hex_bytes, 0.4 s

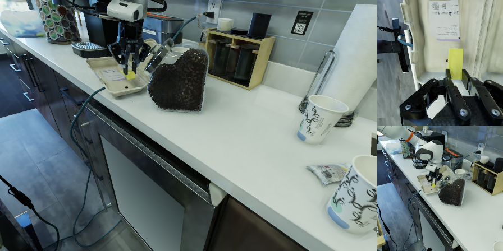R -185 222 629, -14 99 9, 76 5 65, 27. Camera 303, 5 57 82, 100 -8 0

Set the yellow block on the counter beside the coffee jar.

6E766A3C57FD75E5C8FF9
